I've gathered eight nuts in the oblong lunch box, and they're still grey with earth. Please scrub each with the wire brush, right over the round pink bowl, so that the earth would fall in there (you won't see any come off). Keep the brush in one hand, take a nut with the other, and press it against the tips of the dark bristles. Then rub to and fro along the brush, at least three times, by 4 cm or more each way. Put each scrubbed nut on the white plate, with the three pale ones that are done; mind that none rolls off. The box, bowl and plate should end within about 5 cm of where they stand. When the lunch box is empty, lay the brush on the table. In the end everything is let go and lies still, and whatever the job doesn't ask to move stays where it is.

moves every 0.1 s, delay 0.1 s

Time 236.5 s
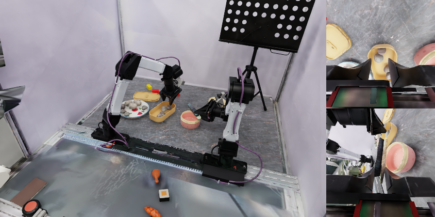C534 R550677501421521557538590520032 L512688550515593533574512434053

L511488505503502496500
L511488505502502496500
L511488505502502496500
L509491504502501497500
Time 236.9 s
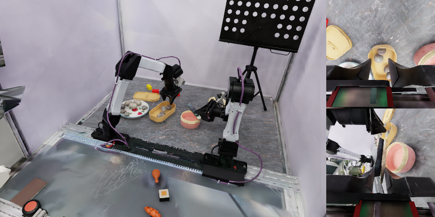C534 R550677501421521557538590520032 L513686551517592535573512433053

L505496500
L502500498
hold
hold
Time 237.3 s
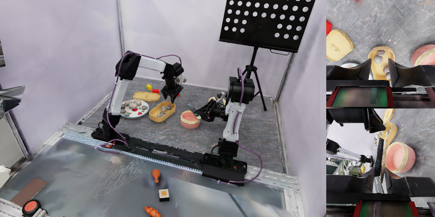C534 R550677501421521557538590520032 L515685551518592535573512433053

hold
hold
L504506503500500499489
L508513505501500498489
L508519505501500498492
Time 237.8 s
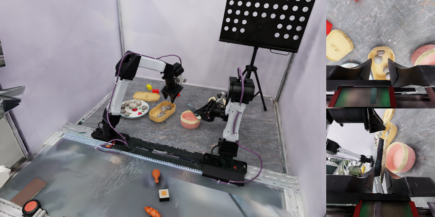C534 R550677501421521557538590520032 L515685551519591536573511433042

L505526504
L500530501
L496533499
L493535497497500502500
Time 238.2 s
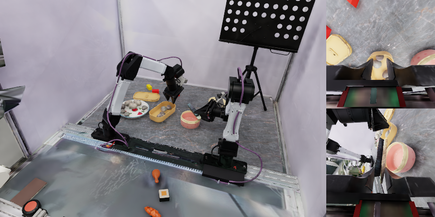C534 R550677501421521557538590520032 L517689553521590538573511433042

L491535497497500503500
L492528496497500503500
L494520496498500502500
L495514497
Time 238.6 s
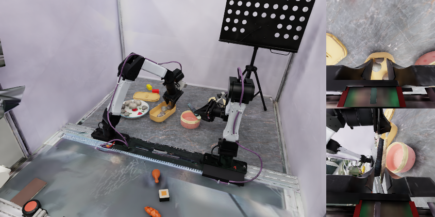C534 R550677501421521557538590520032 L517695552520591537573511432042

L496512498
L495511497
L495511497
L495511497
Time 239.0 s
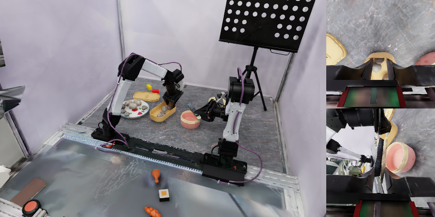C534 R550677501421521557538590520032 L517696552520591537573511432042

L496508498
L497505499
L498502500
hold
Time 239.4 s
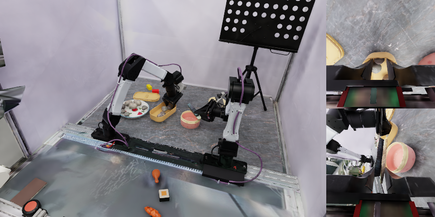C534 R550677501421521557538590520032 L516698551520591536573511432042

hold
hold
L499500501499500501460
L499500500499500501460
L499500500499500501469
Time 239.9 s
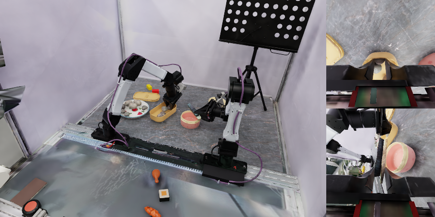C534 R550677501421521557538590520032 L516698551520591536573511432032

L499500500499500501469
L499500500500500501469
L497489497498500502490
L494478494497500504490
L497463494499499501490
L503450496502498497490
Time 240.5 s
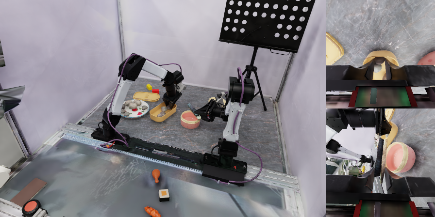C534 R550677501421521557538590520032 L515696551517593533572511432032

L516426502511493481490
L529400507519488466490
L541382496527481453490
L548378483530477447490
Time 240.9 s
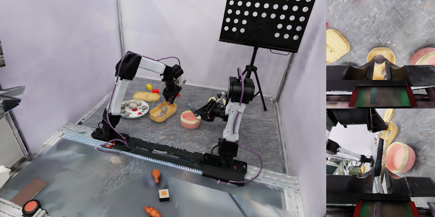C534 R550677501421521557538590520032 L518679552529586543579504439032

L550400460528476449490
L550422448524476452490
L546448449520477456490
L542459457518477458490
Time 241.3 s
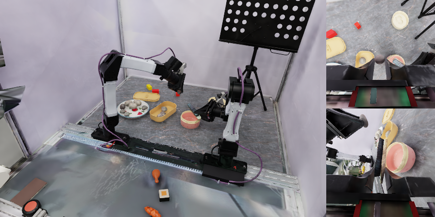C534 R550677501421521557538590520032 L533659533550558565584486448032

L535483469514483469490
L529502476511490479490
L517505490507493487490
L507503499504493491490
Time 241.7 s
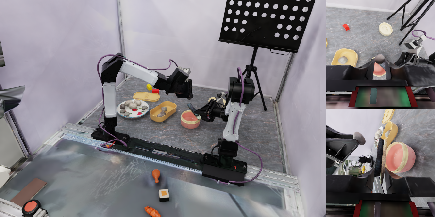C534 R550677501421521557538590520032 L543662522554542573584478451032

L502489503503494491490
L503480503503495489490
L502482501502496490490
L501484500502496491490
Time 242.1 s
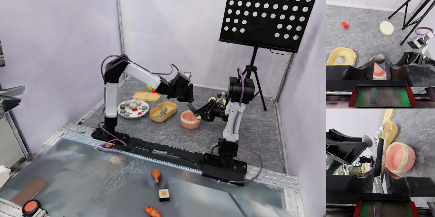C534 R550677501421521557538590520032 L543663523553540575585477452032

L500486500502497493490
L499489501501497495490
L499490499501499496490
L500491498
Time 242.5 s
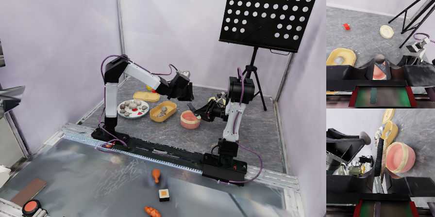C534 R550677501421521557538590520032 L543661524551537577586474456032

L499493498
L500496499
hold
L500503499
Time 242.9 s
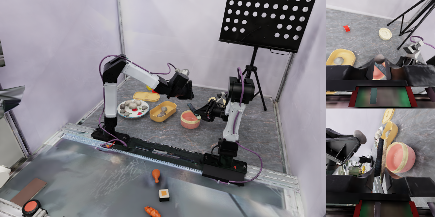C534 R550677501421521557538590520032 L543658523553535578585471455032

L500504499
L500504499
L500504499
L500504499
L500504499
L500503499
L500503500
L499508490500502500490
L498513479500504499490
L500519472500506499490
L504515471500506497490
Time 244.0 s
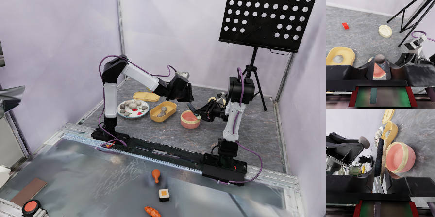C534 R550677501421521557538590520032 L542665518555537575584475452032

L507507482500504495490
L507506490500502496490
L506504498500500497490
L505503500
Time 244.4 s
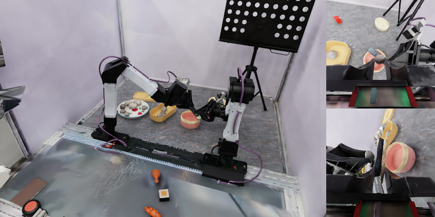C534 R550677501421521557538590520032 L543667512559536572581473448032

L504504501
L503505501
L503505501
L503506501
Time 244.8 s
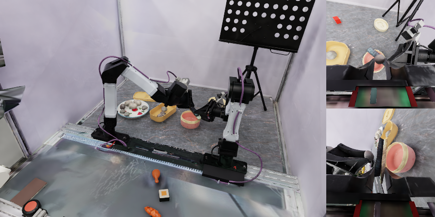C534 R550677501421521557538590520032 L543667512559536572581472448032

L502505501
L501503500
hold
hold
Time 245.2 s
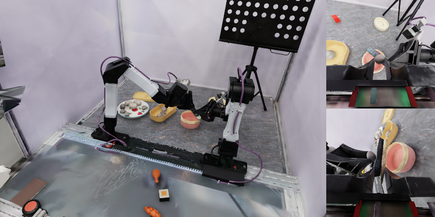C534 R550677501421521557538590520032 L544668512559536572581472448032

hold
hold
hold
R500495502505499499490
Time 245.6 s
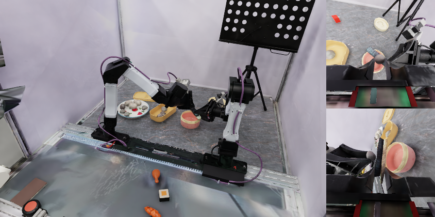C534 R550677501421521557538590520032 L544668512559536573581472448032

R501490504509499498490
R500492501507498499490 L497500510500498500490
R499495498504497500490 L494500519500495500490
R498497496502496501490 L486500537500491500490
R497497494501496501490 L480500553500487500490
